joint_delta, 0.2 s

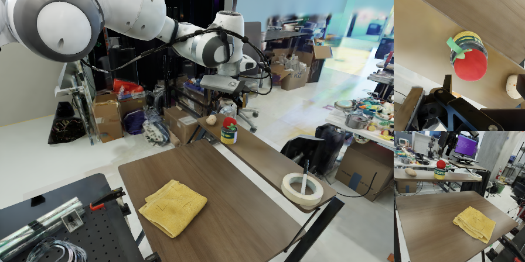R joints 10 50 2 -66 4 126 -24, 790 172 264, 15 12 -98, -55 84 2, 81. Camera 286 -435 649, 44 73 -52, 85 -52 0

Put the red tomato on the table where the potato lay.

R502516493531486475505501
